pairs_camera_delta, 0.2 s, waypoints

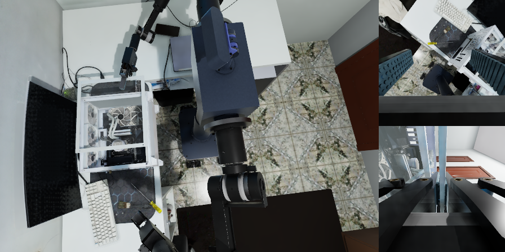R -350 -208 1059, -17 96 -24, 0 -24 -97, 4. L -130 338 675, -30 22 93, -69 -72 -6, 84. Camera 1271, 0 -21 -98

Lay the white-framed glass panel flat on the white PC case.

R: position x=+3 y=+2 z=+10 rotation rx=+0.4 ry=-0.2 rz=-0.4 grip=-4 | L: rotation rx=+0.0 ry=-0.1 rz=+0.0
